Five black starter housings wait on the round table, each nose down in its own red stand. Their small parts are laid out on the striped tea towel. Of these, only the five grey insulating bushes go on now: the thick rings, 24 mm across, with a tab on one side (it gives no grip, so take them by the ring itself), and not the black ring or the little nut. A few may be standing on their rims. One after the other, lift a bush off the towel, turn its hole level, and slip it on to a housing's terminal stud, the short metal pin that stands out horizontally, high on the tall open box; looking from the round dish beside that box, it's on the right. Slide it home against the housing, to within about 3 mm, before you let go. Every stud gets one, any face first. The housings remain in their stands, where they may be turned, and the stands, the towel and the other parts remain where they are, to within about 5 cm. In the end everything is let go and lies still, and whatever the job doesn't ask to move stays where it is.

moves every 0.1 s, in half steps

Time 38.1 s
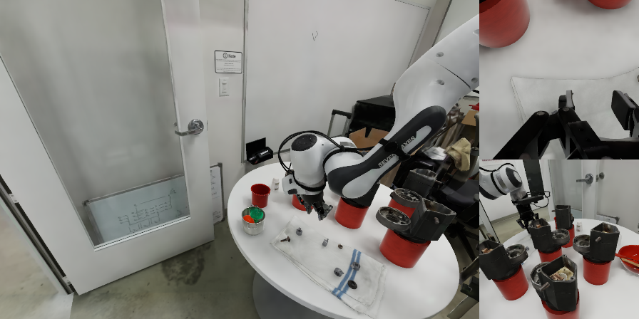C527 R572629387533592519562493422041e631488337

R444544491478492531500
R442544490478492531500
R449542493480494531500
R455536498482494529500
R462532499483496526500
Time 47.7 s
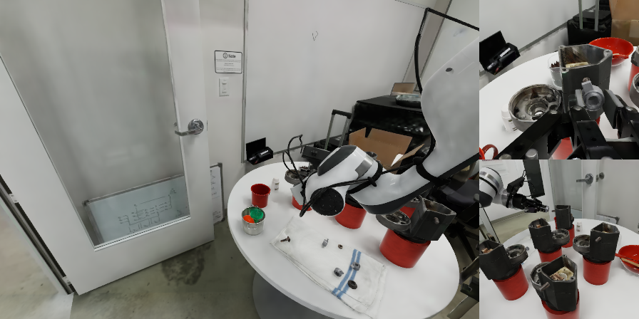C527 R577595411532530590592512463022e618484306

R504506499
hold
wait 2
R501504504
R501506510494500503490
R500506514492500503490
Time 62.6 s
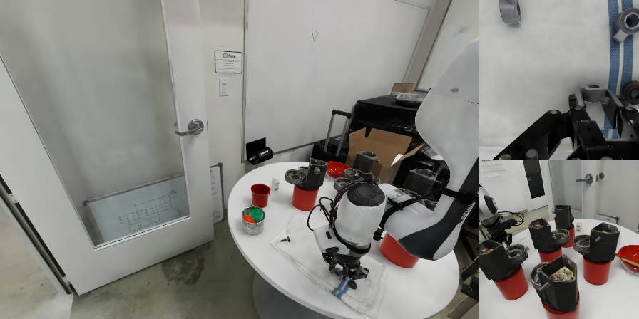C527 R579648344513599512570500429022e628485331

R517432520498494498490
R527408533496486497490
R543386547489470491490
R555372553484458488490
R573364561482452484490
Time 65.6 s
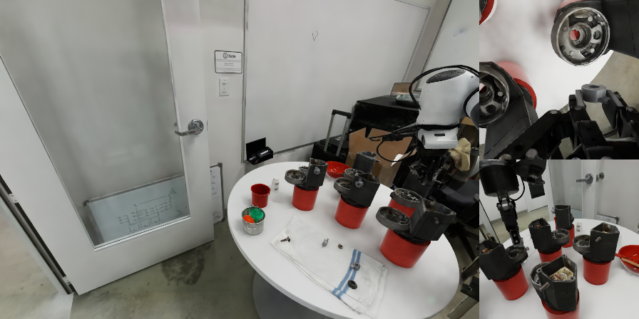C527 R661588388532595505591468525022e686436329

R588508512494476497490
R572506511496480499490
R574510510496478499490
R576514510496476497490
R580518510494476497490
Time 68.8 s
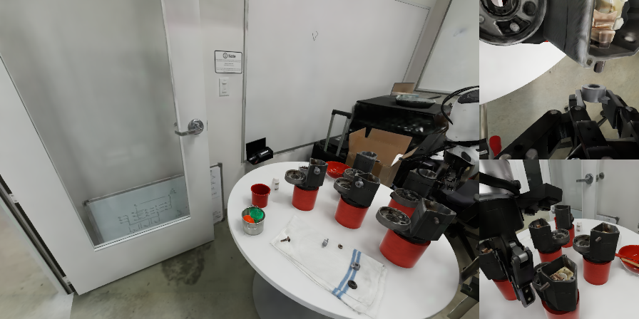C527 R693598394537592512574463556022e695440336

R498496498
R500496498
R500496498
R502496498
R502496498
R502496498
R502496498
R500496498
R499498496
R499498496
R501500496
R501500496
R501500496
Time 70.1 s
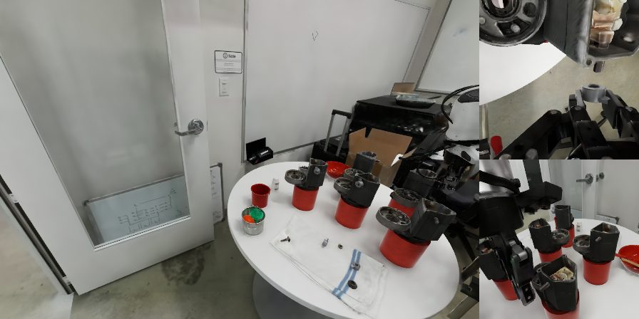C527 R692597394537592512575463555022e695439335

hold
hold
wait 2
R501498506498500498490
R500498512496500497490
R498496516494500497490
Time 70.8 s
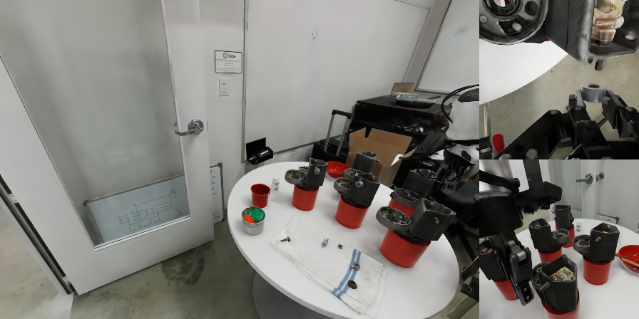C527 R692597394537592510575464555022e695439335

R497498523495498495490
R497500525497498494490
R501504520
R502506514
R504508512
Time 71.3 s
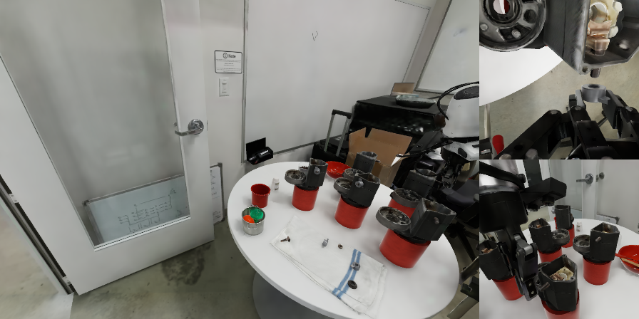C527 R691596396537592510575464555022e694439335

R503508510
R503508510
R503508510
R501510510
R499510506
R499508504
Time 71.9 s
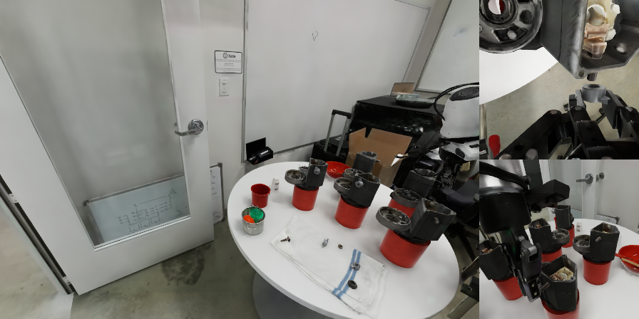C527 R692596397539592509574463556022e694440336

R498504502
hold
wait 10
R502496498
hold
hold
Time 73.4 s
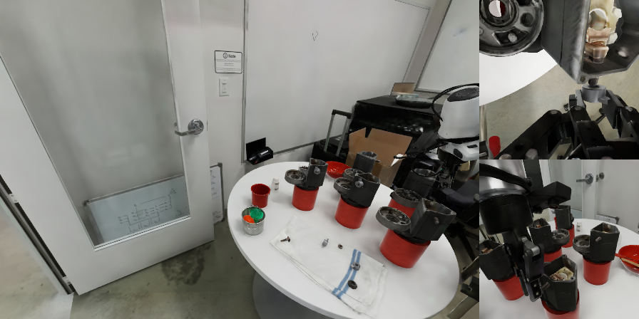C527 R691597397539592509574463556022e694441337

hold
R501500496
R501500496
R498502500
R497504506
R495506509
R493508511
R494510513
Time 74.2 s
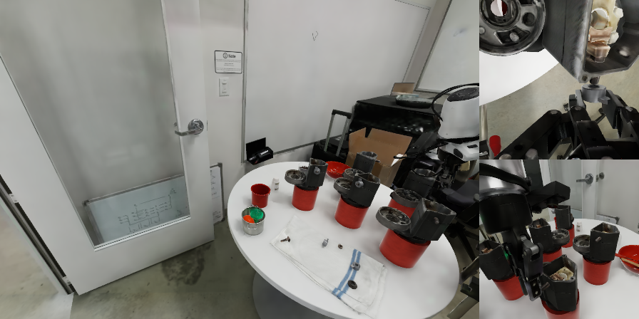C527 R691597397539592509574463557022e694440337

R494510517
R494512519513502508490
R493514521528502516490
R491516521537500523490
R486516518540500529490
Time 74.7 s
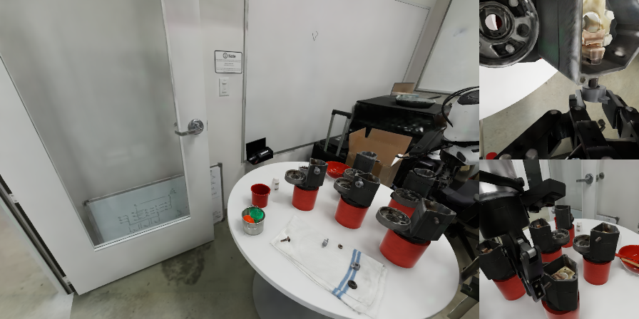C527 R691598399535591520575459552022e694441337

R481510521530500526490
R477506523521500521490
R477506525512500515490
R475504527508500511490
R477504527505498509490
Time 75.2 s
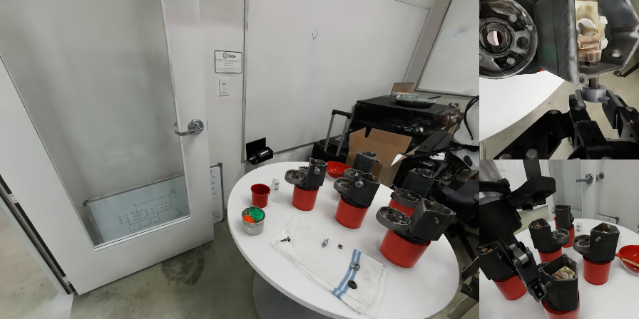C527 R690598400530591529578459547022e695441337

R479504527505498509490
R481504525505498509490
R483504522505498509490
R483504522505498509490
R483504522505498509490
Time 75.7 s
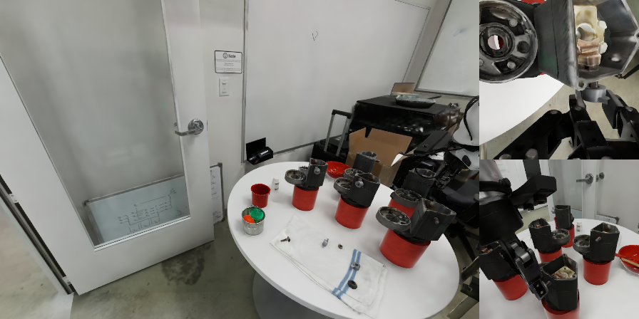C527 R690598401528591530579460547022e695441337

R485504520503498508490
R488504514
R493504507
R494504503
R494504503
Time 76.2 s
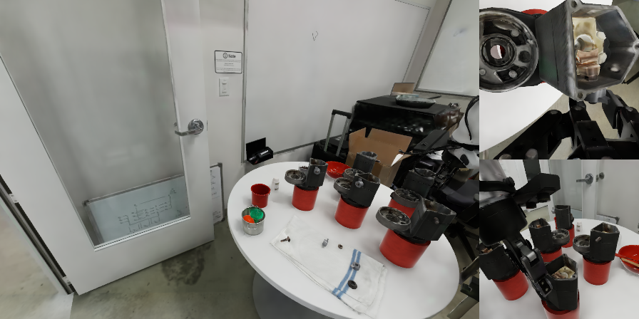C527 R689598402526591531579461547022e695442338

R494504503
R494502503
R496502499500500500518
R499502494500500500518
R504502487500500500518
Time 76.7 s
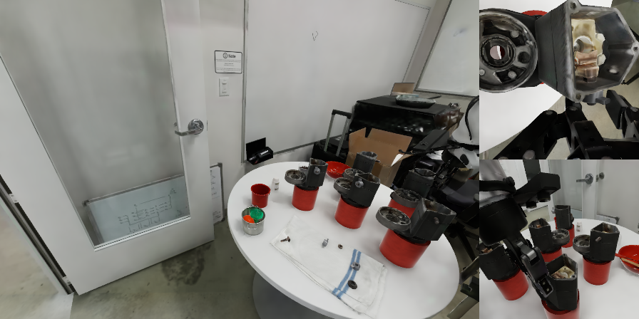C527 R689598403526591532579461547033e695442338

R509504477498500500511
R497498462
R489490449
R466478438499494504500
R443464435503490506500
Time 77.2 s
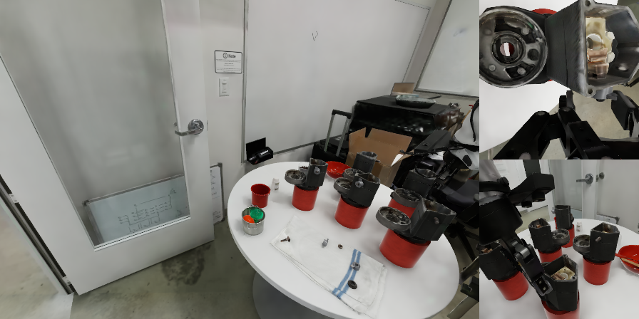C527 R686598400523592533579463548040e694441337

R443458439504490503500
R433456438503488506500
R429458439503488504500
R428460441503486504500
R426462443503488504500
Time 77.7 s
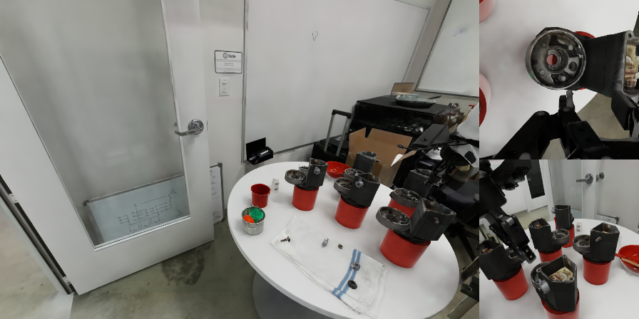C527 R670591395514592537576466555040e690436330

R428466445502490502500
R430470447502492502500
R431476449500492502500
R431480451500494502500
R431484453498494500500
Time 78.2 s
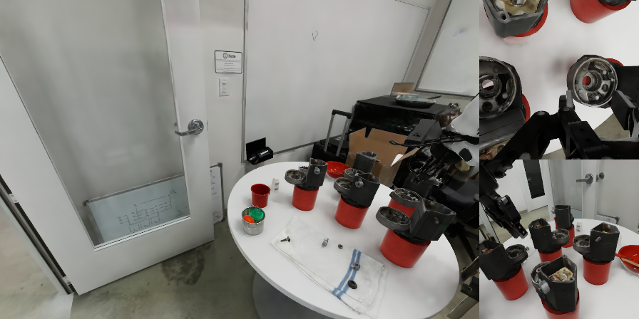C527 R651586390506591540573468561040e686434325

R461490461
R461496463498498498500
R459500465497496496500
R445502465497496496500
R462502473
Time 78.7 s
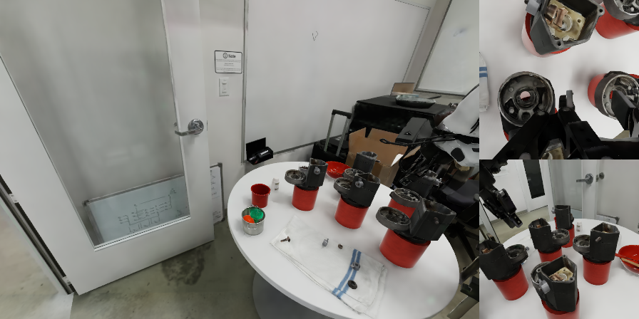C527 R637585385500592540571472564040e682434323

R456510476497498496500
R457520478497498494500
R444528475497496494500
R436538474495496495500
R432546475495498495500
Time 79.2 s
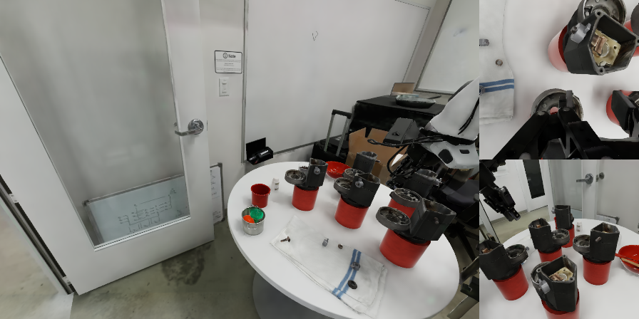C527 R622585381494592540568474569040e678436325

R432552477495500495500
R435560478493500495500
R437566480493500493500
R439570482493500493500
R464558487495502493500
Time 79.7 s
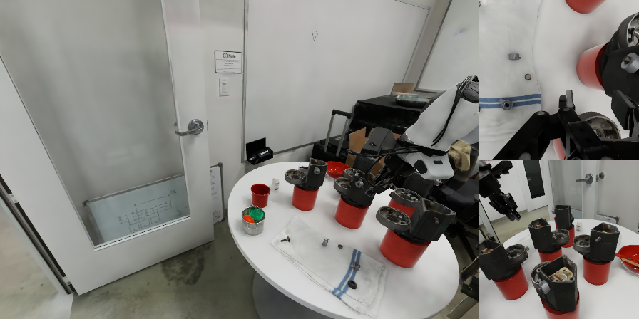C527 R606592378491593537565478573040e671442333

R466564486493502493500
R466568486493502495500
R458576485493502495500
R455586484493500495500
R454594486491500495500
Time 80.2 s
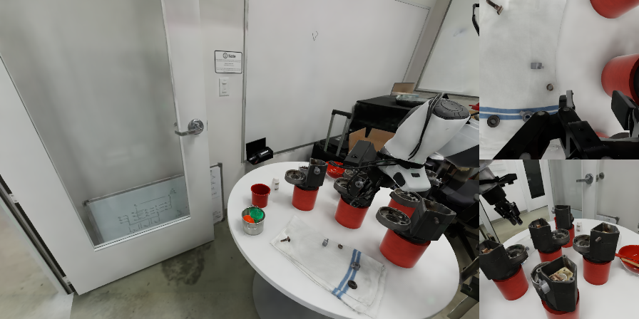C527 R595602375489594532564482575040e665452341

R456600488491500495500
R462604491491500495500
R467608492491500495500
R471610492489500495500
R477608495489500495500
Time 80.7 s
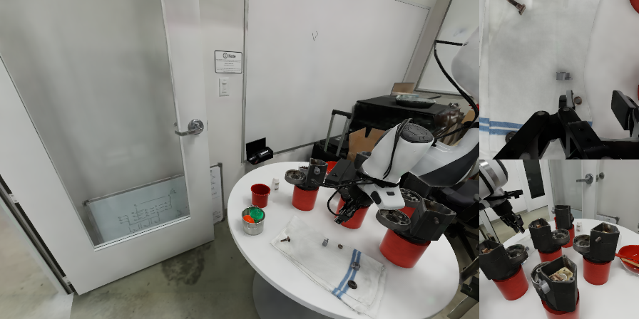C527 R585618372487596525564489576040e658466350

R485602496487500496500
R492592497489500495500
R496578497490500497500
R497562496490498497500
R499550496490498497500
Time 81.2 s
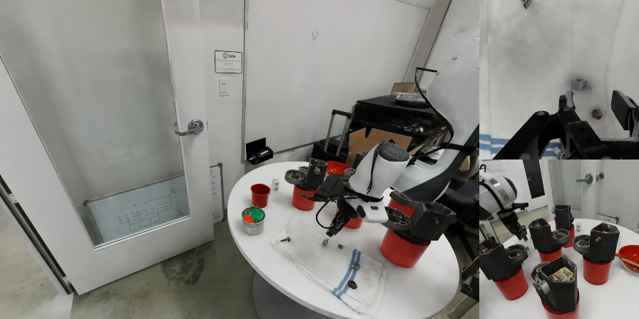C527 R582632372486597520564493576040e655479355

R503542496488498498500
R507536495488500498500
R509532495488502498500
R511530492488502498500
R513528492488502498500
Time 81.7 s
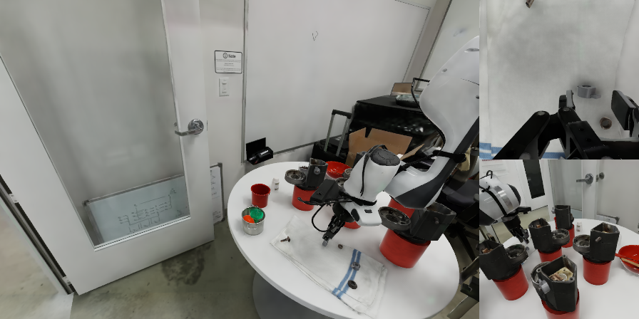C527 R580637372486598517564496577040e654485357

R515526492486502498500
R515520492488500498500
R515514494490500497500
R515510492492500497500
R513506490492500497500
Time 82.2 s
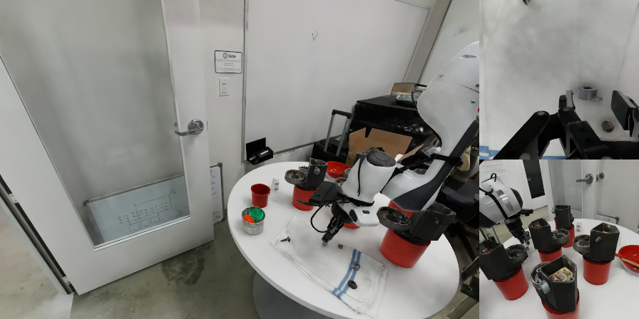C527 R580639372486598514564498577040e655488358

R513504488492500497500
R513504488492500497500
R513504490494500499500
R513502490
R511500492
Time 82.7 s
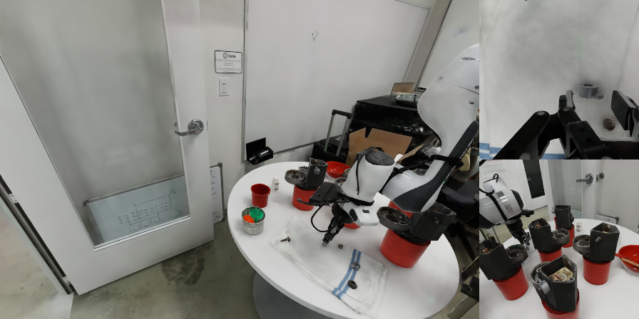C527 R581640372486598511565500576040e656489359

R507498493
R503496496
R502496498
hold
R502496502
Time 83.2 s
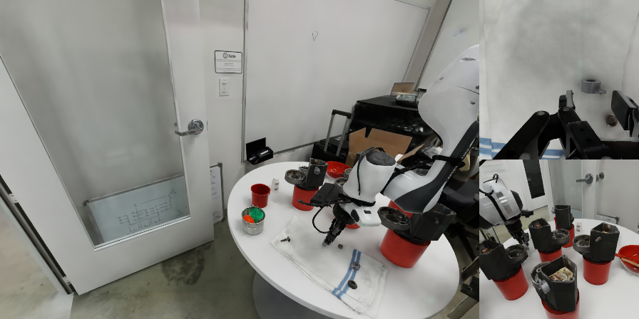C527 R582640371486598510564501576040e657489360

R503496504
R503496504
R503496504
R503496504
R503498504
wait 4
R504516503
R507526505
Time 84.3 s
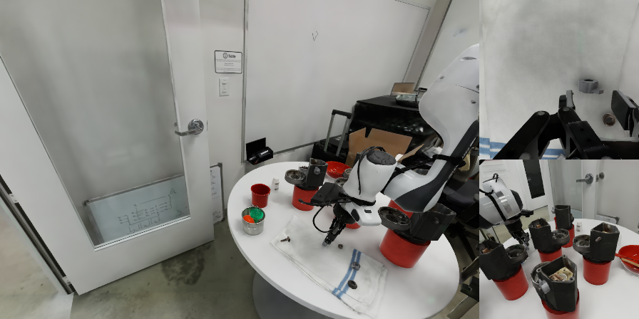C527 R583640371487599511564500576040e657488360

R504528503
R498534500
R492538497
R488540498
R484540500
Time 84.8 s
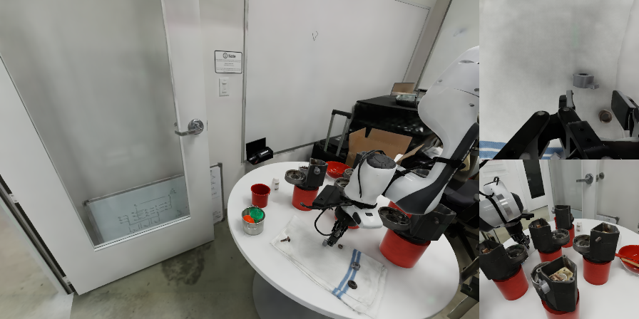C527 R585643371489599511565499576040e656490360

R482536502
R480536505
R480536505
R480536505
R480532503
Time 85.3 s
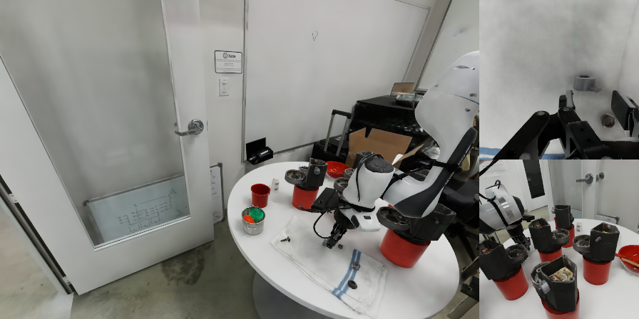C527 R585646371489599511565499576040e655492360

R480526501
R482522500
R482520502
R482518502
R482518502
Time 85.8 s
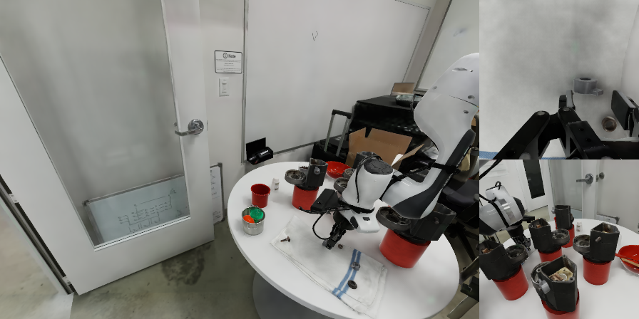C527 R584647372489599511565499576040e655493360

R484518500
R488514500
R492508499
R496502501
hold
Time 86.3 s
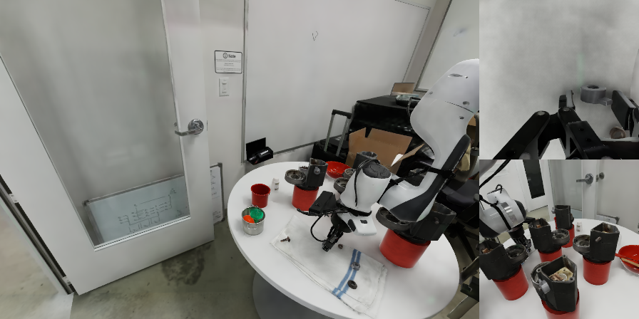C527 R583650371486598511565500576040e654496360

R502496502
R502496500
R502496500
R502496500
R502496500
R502496500
R502496500
R502496500
R502496500
R502496500
R502496500
R502496500
R502496500
R502498498
R504498497
R504498497
R504498497
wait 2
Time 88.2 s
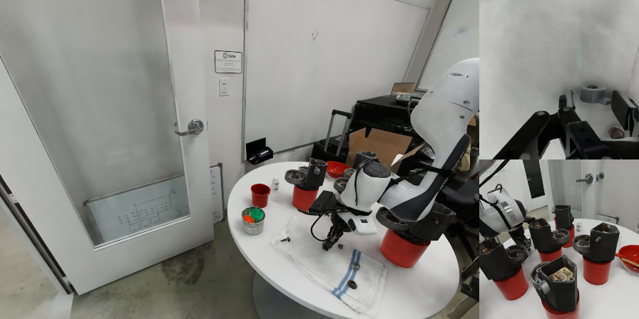C527 R583649371486598511564500577040e654496360

hold
hold
hold
R500502502500500500460
R500502502500500500460
R500502502500500500463
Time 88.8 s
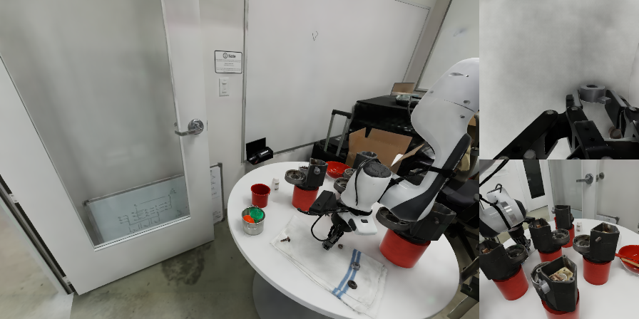C527 R583649371486598511564500577025e654496360

R500502500500500500473
R500502500500500500478
R500502500500500500478
R500502500500500500478
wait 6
R502484500
R504466497
R515428494499502494490
R525394493501502490490
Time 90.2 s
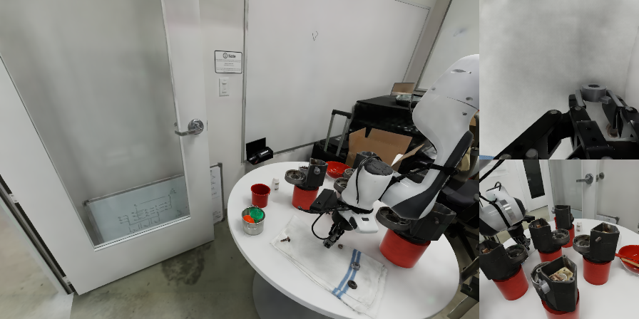C527 R583646371487598511565500576022e655492359

R541364491499504480490
R557346490502504467490
R573340490501504464490
R583340489501502462490
R594346492501502464490
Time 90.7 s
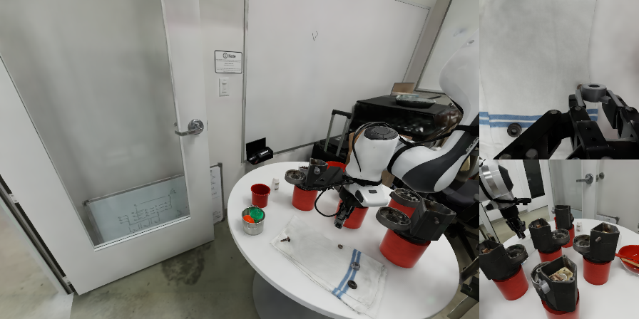C527 R589621372502599512568489572022e661470354

R602352496501502464490
R608358506499500466490
R611364514500500468490
R616372523500500470490
R619380531500500472490
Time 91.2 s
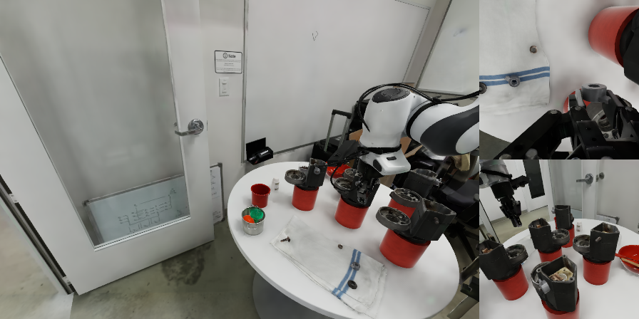C527 R606598377520597514568476570022e671452344

R611400534501500474490
R601418533499500478490
R591434530497498480490
R585448533498498482490
R584456537498498482490
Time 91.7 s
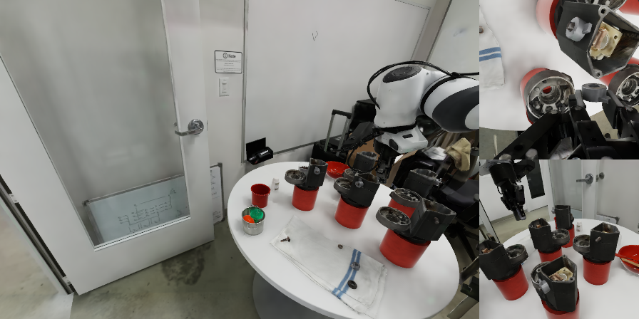C527 R623585387531593517565466567022e677442336

R582462542496498484490
R581472548496500484490
R580480552496500486490
R578486556498498486490
R573494565498498486490
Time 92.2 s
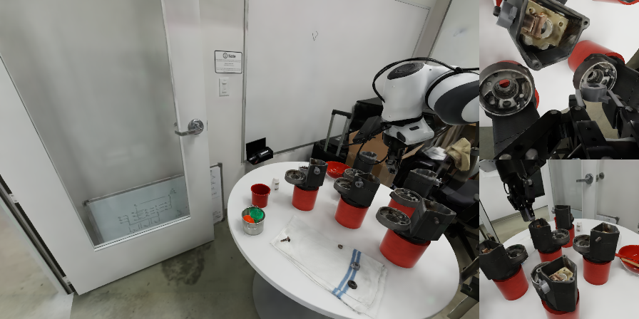C527 R638582397538591516565461566022e681441335

R570500571500496488490e527518533
R567506576500496488490e530524540
R561520579499496490490
R555530579497498490490
R551538580497498492490
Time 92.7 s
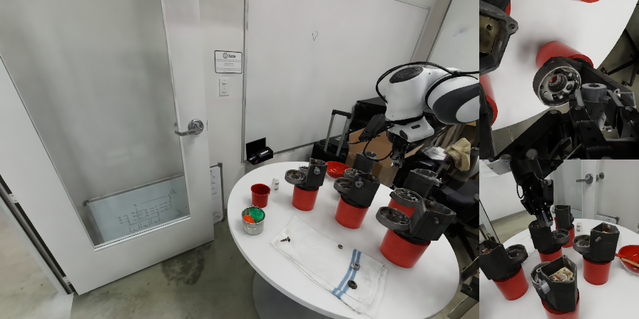C527 R651583410543588519563456564022e685443340

R547542582497498492490
R545546583499496492490
R541548583499496494490
R527538563497496496490
R518538558
